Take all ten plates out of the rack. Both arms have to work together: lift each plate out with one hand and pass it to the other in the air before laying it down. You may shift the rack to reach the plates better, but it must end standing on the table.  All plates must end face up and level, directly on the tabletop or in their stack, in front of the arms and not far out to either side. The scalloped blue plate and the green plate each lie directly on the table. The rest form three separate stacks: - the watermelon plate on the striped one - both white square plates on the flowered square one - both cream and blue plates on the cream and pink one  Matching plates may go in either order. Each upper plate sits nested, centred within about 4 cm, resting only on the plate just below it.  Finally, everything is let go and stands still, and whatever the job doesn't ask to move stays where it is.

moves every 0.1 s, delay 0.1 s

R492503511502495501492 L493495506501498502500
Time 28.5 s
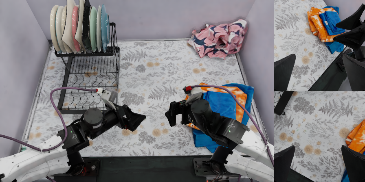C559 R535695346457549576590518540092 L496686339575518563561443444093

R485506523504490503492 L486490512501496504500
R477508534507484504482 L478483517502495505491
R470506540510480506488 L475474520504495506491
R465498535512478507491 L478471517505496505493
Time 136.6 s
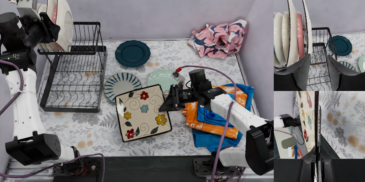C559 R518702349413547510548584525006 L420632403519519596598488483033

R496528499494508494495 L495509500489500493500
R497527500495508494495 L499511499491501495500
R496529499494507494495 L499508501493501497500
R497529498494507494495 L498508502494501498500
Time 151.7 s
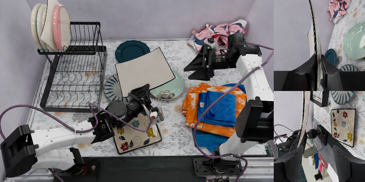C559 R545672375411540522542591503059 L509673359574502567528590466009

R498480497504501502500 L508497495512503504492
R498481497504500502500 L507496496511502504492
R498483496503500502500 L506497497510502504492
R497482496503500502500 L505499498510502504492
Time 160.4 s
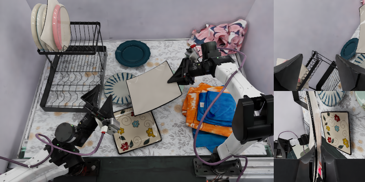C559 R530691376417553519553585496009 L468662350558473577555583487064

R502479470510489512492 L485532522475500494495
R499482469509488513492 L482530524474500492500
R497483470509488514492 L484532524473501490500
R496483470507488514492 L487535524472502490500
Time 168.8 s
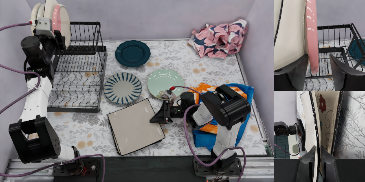C559 R510732350406532514534593517009 L413658416507506600600504493043

R506515493501502491500 L500502512
R504512492503502486514 L499503511500499499490
R503508494504503482514 L498503510499499499490
R502506494506503478517 L497504509499500499479
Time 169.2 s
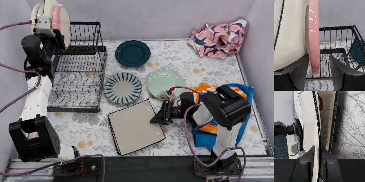C559 R510733349407535515537591518017 L412657417505506600600505494036

R502509496506504475507 L496504508499500499486
R504515496505504473510 L495504507499500499482
R506520495503504471506 L497504506499500499491
R511521496503504472509 L499504506499501499489
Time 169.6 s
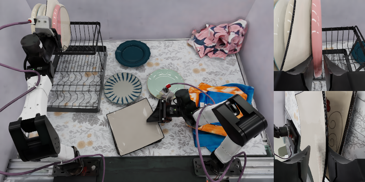C559 R508729349413546519550583526032 L411657417504506600600505496017

R514520497503504474505 L500503505499502499491
R520518500503504478500 L500500505499503498485
R525517502503504482500 L501497505499504497485
R527515505503503485500 L502488505499507496485
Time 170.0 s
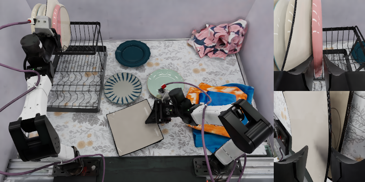C559 R508730347422560520563573527039 L411657417504506600600504495016

R527512506503503487500 L503481504499509495490
R526509507503502490500 L504472504500509495490
R524505507503502492500 L505464502502509495490
R524505505502502492500 L506455500504508496490
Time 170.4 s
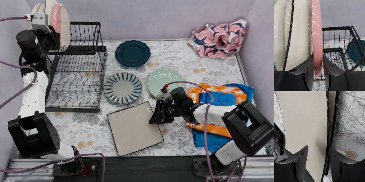C559 R513731348426564521567569527039 L411655418510510599599500490015

R523505503501501493500 L506447499506508497490
R523496502501500494500 L508438497509507498490
R527491501499500493500 L510430496512506499490
R532484499497500491500 L511425494515505500490
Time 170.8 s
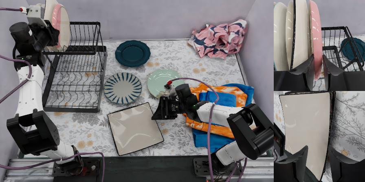C559 R516727352425562525566569529039 L412651418516515598599494485014

R535478496496500491500 L511422493517504501490
R532486492495500490500 L510427494518503502490
R529497486492499489500 L509433496518502502490
R523513482490499489500 L505444497517501503490
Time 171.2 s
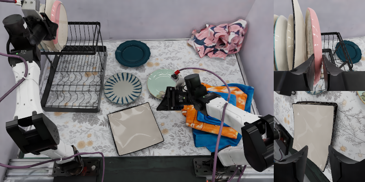C559 R521713357424559529565568533039 L415642417519513597598491482013

R519521483490500489500 L502451498516500504490
R517523485492500490500 L501453498516500504490
R515521487493501491500 L500453499516500505490
R514520489494501491500 L500452499516500505490
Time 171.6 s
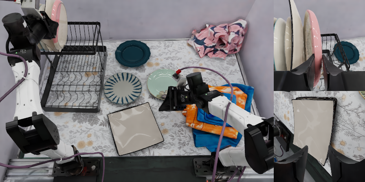C559 R523712355425561526566568531039 L416640417520513597598490481013

R513519490494501492500 L500452499516500505490
R513518491495501492500 L500454499515499505490
R511516493496502493500 L499461500514499504490
R508513495497502495500 L497469501513498504490
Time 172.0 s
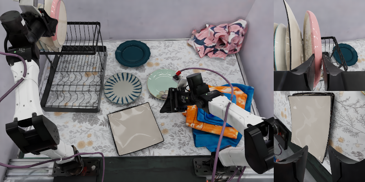C559 R524714354427564524568566530039 L416636416521509597597491480012

R505510496497501496500 L497475501511498504490
R503507497 L497481501509499504490
R501504498 L497485500507499504490
R500502499 L497488499505498503490
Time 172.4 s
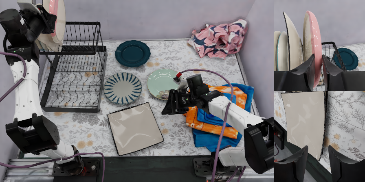C559 R526716353430568523572564528039 L417631417521504598597493479012

L497492499504499503490
L497494499503498502490
L497494498503498502490
L497495498502498502490
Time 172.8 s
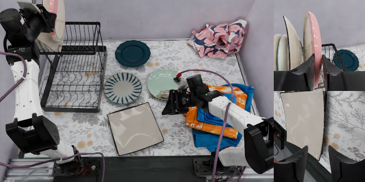C559 R526717353431568523572564528039 L417630417522502598597494478012

L497495498502498502490
L496496499
L496497500
L496499500
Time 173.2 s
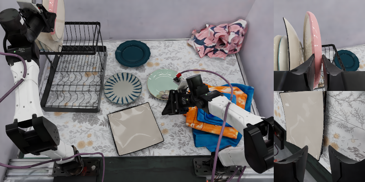C559 R526717353431568523572564527039 L417629416522501598598495478012

L496499501
L496500501
R500492503500501502500 L511498496500499501490
R501484507500502503500 L525497491500500501490
R501484507500502503500 L524497490
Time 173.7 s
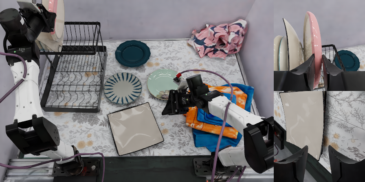C559 R527717353431568523572564527039 L418628416520500598598496480012

R500475510499502504505 L531503485499503502490
R499468512500502505505 L540512483498506501490
R499464513500503505500 L546522485496508501490
R500463513499503506500 L552527485496511502490
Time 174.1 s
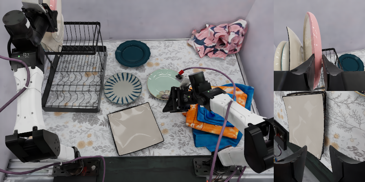C559 R528713355430567524572565525043 L423622410516495599599505485012

R501463511498503506500 L555526484497513503490
R501462511497504506500 L554525483499513503490
R501461512497504506507 L554523481500513504490
R500462511496504506507 L555520480502514505490
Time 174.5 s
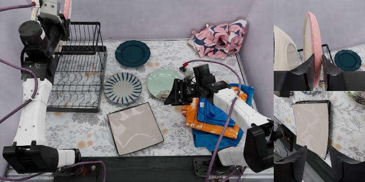C559 R529704360429565527570568523044 L435626404520495598597513481012

R501461511496504506505 L556518480502514506490
R500469507496503505500 L546516486501512504490
R500470506496503505500 L546518487500512504490
R500470506496503505500 L547520486501512505490
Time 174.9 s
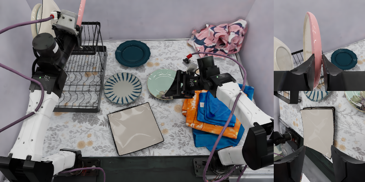C559 R530696364428563529568570519050 L447627396526490596595522476012

R501466509496503506500 L553524483501512507490
R500470508498503505500 L548524487499513505490
R501468508497503505506 L548523486500513506490
R501467507496503505506 L547523486501512507490
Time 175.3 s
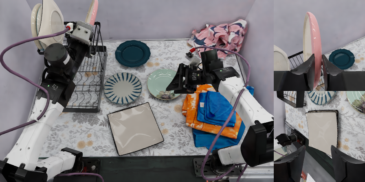C559 R531690367427561530567573516050 L457629390532487594591531473012

R501465509497503506505 L547525485501511508490
R501460511497504507500 L551532482502515511490
R501458510496504507500 L552537482504516513490
R500464508496503506500 L542535487503514511490
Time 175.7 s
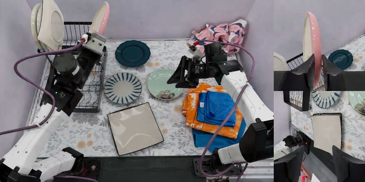C559 R532682371426559532565575512055 L466632385537484592587540472012

R499463508497503506505 L543538487503515513490
R497464507496503506505 L544539485505516515490
R496466507496503506500 L542536485505516514490
R493461509497504506500 L546540481506518515490
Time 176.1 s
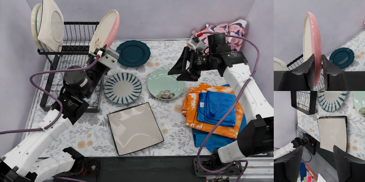C559 R532673375425557533562578509059 L472640380543483589580553472012

R490459509496504506500 L548540480507519517490
R490462508496504506500 L545537481506518515490
R488461509497504506500 L546539479507519516490
R488465506496503505500 L545538479507519516490
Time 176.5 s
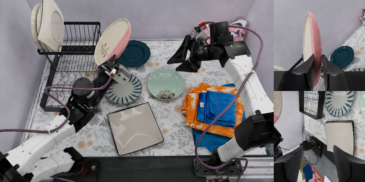C559 R530663380424554536560580506059 L479648376551483584570566471012

R487469505496503504500 L542535480506518515490
R488473503497502504500 L542534480504518514490
R490479500497502503500 L540532482504518513490
R492482500497502502500 L539532483503517512490
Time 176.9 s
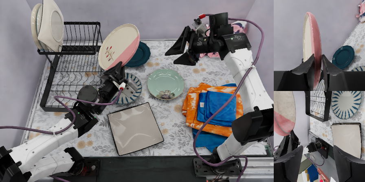C559 R528656383423552537557582503059 L484653372557482580560575474012

R492482500 L538534484501517512490
R493484500 L537535485499517511490
R495487499 L535534488497516510490
R496488499 L535536489497516510490
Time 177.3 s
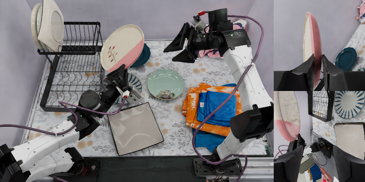C559 R526653384422552536556583501059 L487654370560480577555580478012

R496489499500502501500 L536537489496516510490
R496488499 L537539487496517511490
R495488499 L537540487496517511490
R495488500 L535538487495516511490
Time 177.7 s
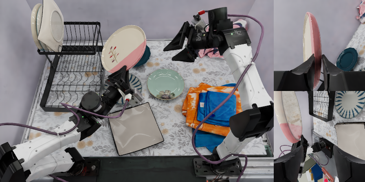C559 R526652384422552536555583500059 L488655369562480576553582479012

R496488500 L533535489495516509490
R496490500 L532533489494515508490
R497491499 L530533490494515508490
R497492499 L530534491493515508490
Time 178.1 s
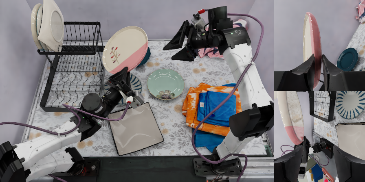C559 R526651384422551537555583500059 L489656368563480575551584480012

R497491498 L530535491493515508490
R497492499 L529533491493514508490
R498495499 L523524490494513506490
L516511491497510502490
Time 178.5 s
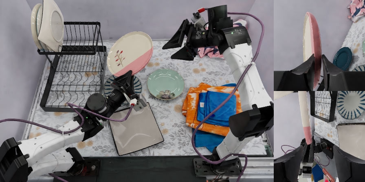C559 R525649384422551537555584500059 L494663368568486572545586474012

L508501493498507500490
L503498496500504499490
L501498498
L499497500
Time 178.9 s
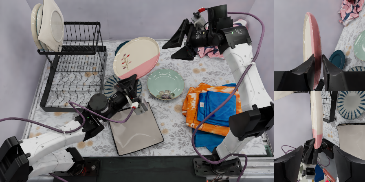C559 R525649384423551538555584500059 L497665365574489567541586469012

L497497501
L496497502
L497497501
L498497501
L498498501
L498497501
L498497501
L498498500
L498498500
L498498500
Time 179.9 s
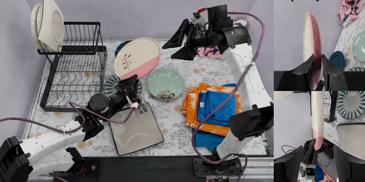C559 R525649384423551538555584500059 L497665365574489566541585468012

hold
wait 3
R493505502
R486511505
R479516509500500501495
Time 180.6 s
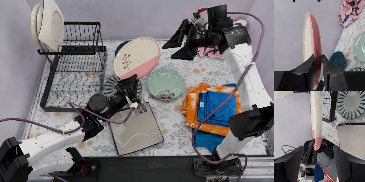C559 R524649384422551537555584500059 L497664365574488566541585468012

R478518513500501501495
R484513514501502501495
R487510515502503501493
R489509515502503501494
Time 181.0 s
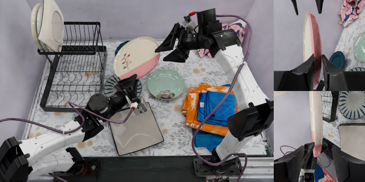C559 R518654384422551535555584500054 L497664365574488566541585469012

R489510513
R490509512
R492509511
R493508511501502500489
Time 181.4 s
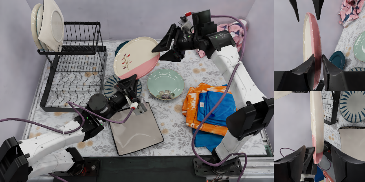C559 R514655386422550536554584500049 L497665365574489566541585468012

R493509510501502500490
R492509510500502500492
R494509509
R497507508500501500482
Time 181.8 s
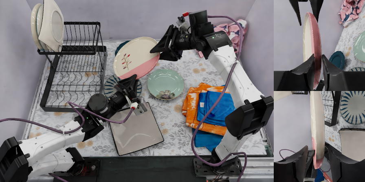C559 R512657388422550537554584500040 L497665365574489566541585468012

R499505507501501500482
R500504506501501500473
R500503505501501500485
R500503505501501500482
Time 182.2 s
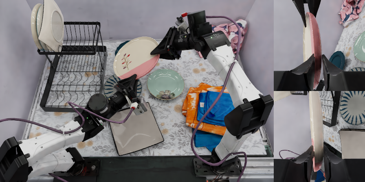C559 R512658388422551537554584500016 L497664365574488566542585469012

R500503504501501500487
R500502504501501500487
R500501504501501500487
R501500503 L502499500
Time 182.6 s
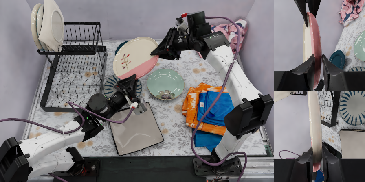C559 R512658388422551537554584500014 L497665365574489567542585469012

R500499503
R500499503
R501499502
R500499502
R500499502
hold
R501499502
hold
hold
hold
hold
L501498499
L501499499
L501498499
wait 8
R499498500 L501500500500500500514
R499497500 L502501500
R498495500 L502503500500500500518
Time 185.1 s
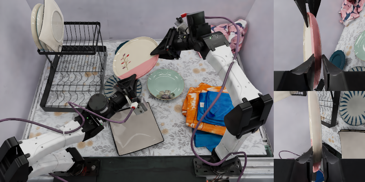C559 R512659389422551537554584499014 L497664366573488567542586470019

R498493499 L502513501497499501506
R497491498 L502517500497499501521
R497488497502498500490 L501520498496499502518
R496486495503497501490 L492526491495499503522
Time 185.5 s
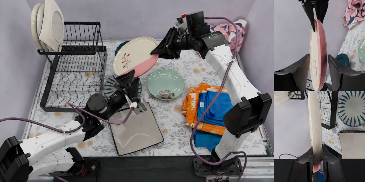C559 R512660391424552539555583496014 L497660365573482566545585474042

R495482492503496502490 L484536485492499505510
R494478489503495504490 L473547479489498508516
R492474487503494505490 L468562478485498511510
R491471486504493506490 L480572489482497515507
